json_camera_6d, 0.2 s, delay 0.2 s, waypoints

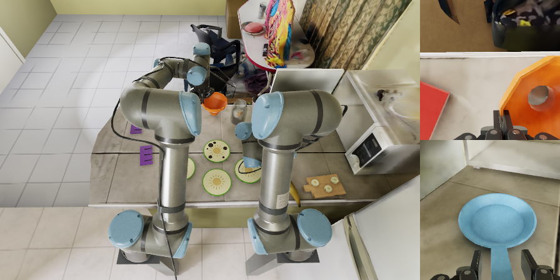R 367 -32 1155, 76 2 65, 42 74 -52, 46. L -42 -212 1239, -1 58 82, 100 0 1, 4. Camera 997, 1 -57 -82
{"right": {"position": [0.367, -0.032, 1.155], "rotation": [0.489, -0.669, -0.560, 0.421, 0.743, -0.520], "gripper": 0.046}, "left": {"position": [-0.042, -0.212, 1.239], "rotation": [-0.011, -0.817, 0.576, 1.000, -0.005, 0.012], "gripper": 0.004}}

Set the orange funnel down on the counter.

{"right": {"position": [0.367, -0.032, 1.155], "rotation": [0.488, -0.670, -0.560, 0.424, 0.743, -0.518], "gripper": 0.046}, "left": {"position": [-0.042, -0.208, 1.244], "rotation": [-0.009, -0.821, 0.570, 1.000, -0.002, 0.013], "gripper": 0.000}}
